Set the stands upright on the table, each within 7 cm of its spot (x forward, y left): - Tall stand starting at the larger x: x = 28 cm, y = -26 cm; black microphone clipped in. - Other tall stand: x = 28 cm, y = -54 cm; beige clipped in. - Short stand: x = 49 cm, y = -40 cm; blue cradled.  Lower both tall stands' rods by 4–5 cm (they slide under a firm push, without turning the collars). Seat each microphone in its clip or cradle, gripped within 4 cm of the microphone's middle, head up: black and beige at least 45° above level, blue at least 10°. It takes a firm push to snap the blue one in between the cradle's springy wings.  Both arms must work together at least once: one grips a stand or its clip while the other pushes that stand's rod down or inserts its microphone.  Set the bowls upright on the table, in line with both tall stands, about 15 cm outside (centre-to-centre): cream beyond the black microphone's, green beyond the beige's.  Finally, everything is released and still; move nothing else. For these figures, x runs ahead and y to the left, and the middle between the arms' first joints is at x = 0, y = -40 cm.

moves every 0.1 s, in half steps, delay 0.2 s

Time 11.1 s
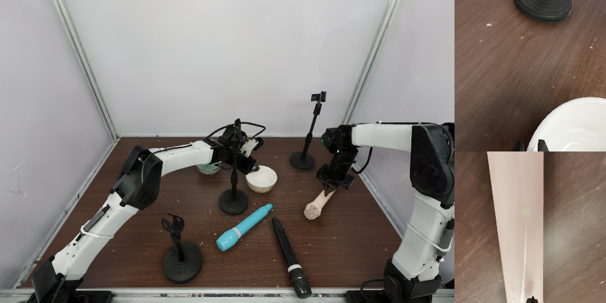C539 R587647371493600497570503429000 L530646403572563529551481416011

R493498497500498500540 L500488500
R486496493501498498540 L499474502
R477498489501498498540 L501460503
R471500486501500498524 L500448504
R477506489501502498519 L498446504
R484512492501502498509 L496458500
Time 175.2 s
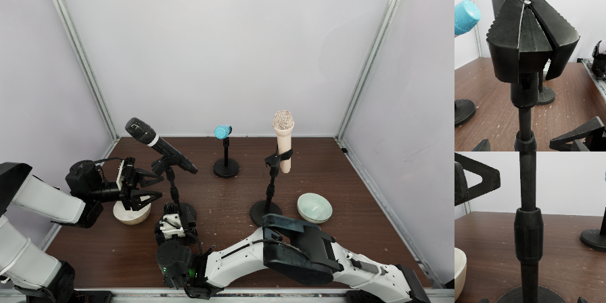C539 R462638351481500598598500519064 L454618354599499515515500401061

R484506528499494493470 L525500517501492498473
R485508513499492493470 L514494513503494499473
R488508506499494493481 L505496509503494499483
R491506505499494493500 L505498504
R493506505499496493500 L505498503
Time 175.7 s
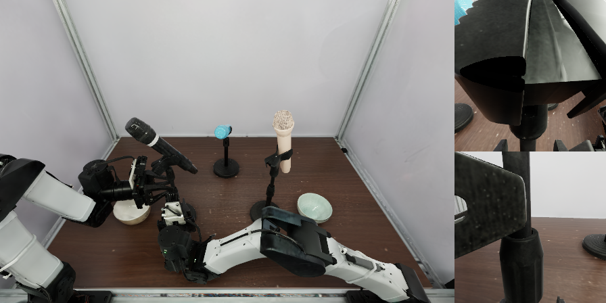C539 R461638357482500598598500518034 L459618356599498517517499401035

R493506505499496493500 L504498502
R493504505498496495500 L504498500
R496502505
R497500505498498499466 L503500499500500500466
R500498504499500502466 L500500500500500500466
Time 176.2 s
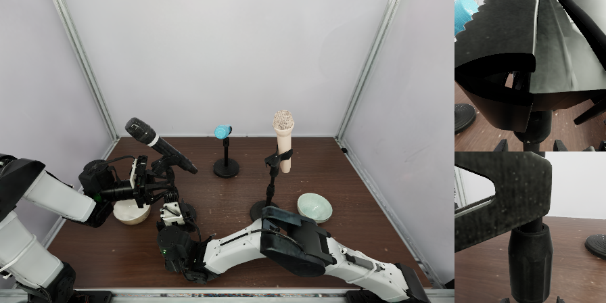C539 R460639357479501598598496521034 L460618357598498518518499402035

R502496501500500504482 L500500500500500500482
R502496501502502501484 L500500500500502500490
R502496501500502500484 L498500499500502500490
R502496501500502500484 L498500499500502500490
R504512502500500496490 L499476502513500495490
R504526500499500488490 L500452504528500493490
R509556500496500476490 L500432504538500490490
R514586498494500466490 L499412502549500486490
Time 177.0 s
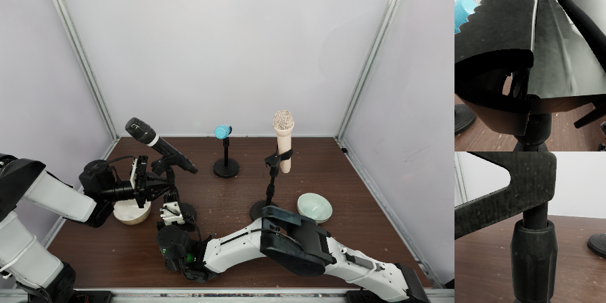C539 R460639357479501598598497521016 L460618357598498519519500402011

R516592499493500463490 L499406502552500485490
R521610497492500456490 L499392502559500484490
R526628497491500449490 L498378499567500481490
R526628497493500450490 L498376499566500483490
R526626497493502450490 L498374499564500482490
R526626497493502450490 L498374499564500482490
R526626497491500449490 L498374499564500482490
R520602496493500459490 L498390499556500485490
R515578496495500469490 L499406502546500487490
R511556496497500479490 L498422499538500490490
R506540496497500483490 L498436499533500491490
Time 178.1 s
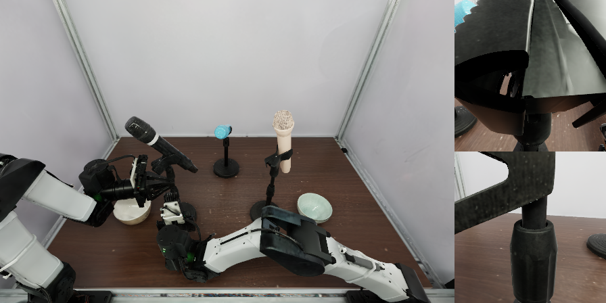C539 R460639358479501598598498521016 L460617357598498519519501402011

R504532495498500486490 L498442499528500492490
R504532495498500486490 L498454499523500493490
R504532495498500486490 L498464499518500495490
R504532495498498486490 L498472499513500495490
R504532495498498486490 L499472497512500497490
R504530495498500486490 L498478499510500498490
R504530495498500486490 L499484497505500498490
R504530495498500486490 L499490497503500499490
R503528495497500488490 L497496496500500500490
R503526495499500488490 L497502496497500501490
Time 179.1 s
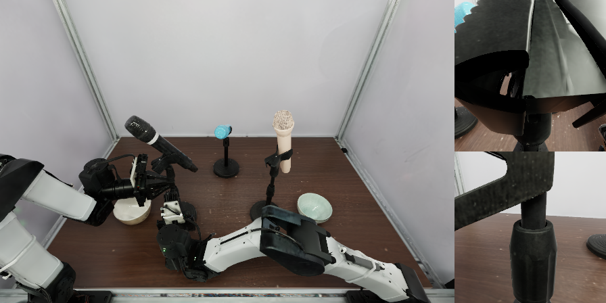C539 R460639358479501598598498521016 L460617357598498519519501402011

R502524496499500488490 L497502496
R502522496499500488490 L497502496
R502522496499498488490 L497502496
R502522496499498488490 L498502495
R502522496499500488490 L498502495
R504522497499500488490 L498502495
R504522497499500488490 L497502496
R504522497499500488490 L498502495
R504520497500500491490 L500502496
R504520497500500491490 L500502496
R504520500500500491490 L500502496
R504520500500500491490 L499502497
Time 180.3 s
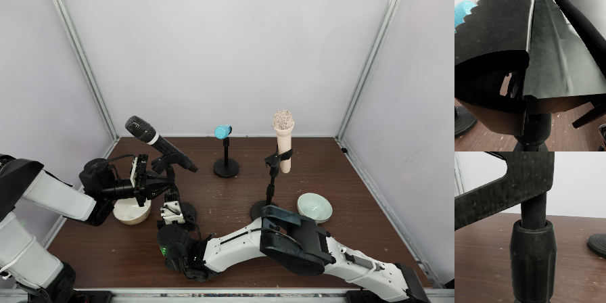C539 R460639358479501598598498521016 L460617357598498519519501402011

R504520500498500490490 L500502496
R503520499498500490490
R503520499498500490490 L499502497
R503504499500500496540 L499502497498500499540
R500490500501500503540 L499502497498500499540
R500486500502500505539 L500502496498500499540
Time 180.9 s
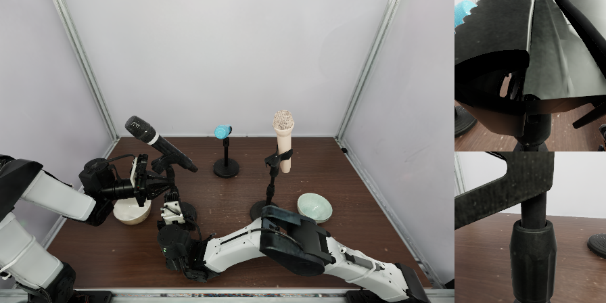C539 R460640358479501598598496521020 L460617357598498519519500402016

R490442502503500530507 L499512497496500503512
R486408502505500545500 L500516500495500502508
R486410502505500545500 L500514500
R488410483505500545500 L500514500
R491410463505500545500 L499514502
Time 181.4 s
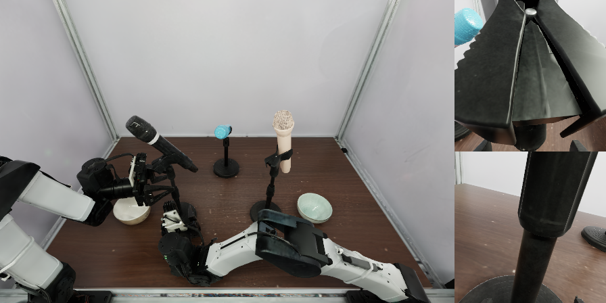C539 R463650357479507598595479522059 L460615357598497519519501402059

R497412445503502544500 L501510503
R502412430503502544500 L501510503
R503406428503504544500 L502506501
R505404434503504546500
R504404444503506546500 L481500498
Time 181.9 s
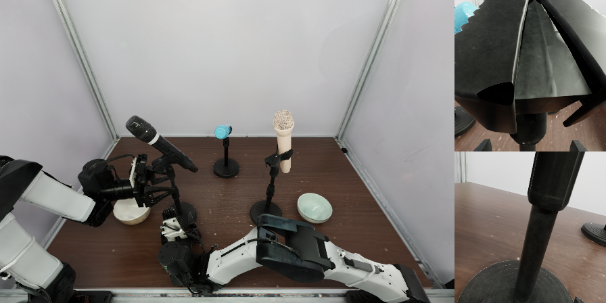C539 R463651349478506597595478523059 L460617357598498519519499402059

R506404452502506547500 L461500494
R500404467502506547500 L443500488
R498404481502506547500 L439494488
R495404491502506547500 L455486483507504499500
R495404496502506547500 L465482481509506500500
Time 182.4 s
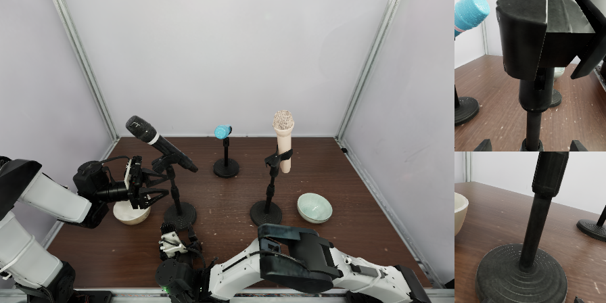C539 R465650341478506597595477523059 L453619357598499521521496402059

R495404496502506547500 L469484481507506499500
R495404496501506549500 L470486483507504499500
R495408496502504547500 L475490488504504500500
R493414497501502545500 L479490488504504500500
R493436497501500536500 L481488489506504501500
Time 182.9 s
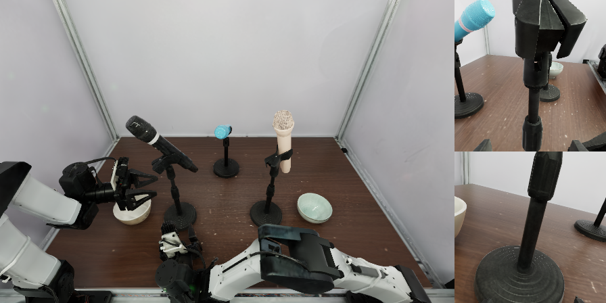C539 R465647341479504598596482521059 L446619355598498520520497402059

R495468497500500522500 L480488490
R496494500499500511500 L480490490
R496508500 L485494490
R496510500 L490496493
R496514500 L496496494
